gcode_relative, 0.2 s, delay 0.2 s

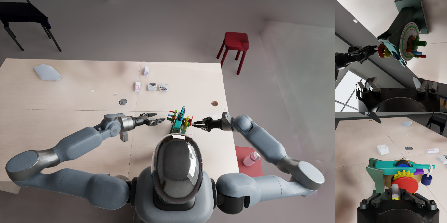R 438 -136 185, 24 80 -54, 96 -29 0, 15. L 429 68 290, 46 -78 -42, 64 62 -45, 80. Camera -116 27 1247, 52 0 -85, 2 -100 1

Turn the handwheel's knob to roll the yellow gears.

T1 G91 G1 X0.3 Y0.1 Z-3.1 A0.0 B0.0 C0.0 S0.0
T2 G91 G1 X0.0 Y0.0 Z0.0 A0.0 B0.0 C0.0 S79.7
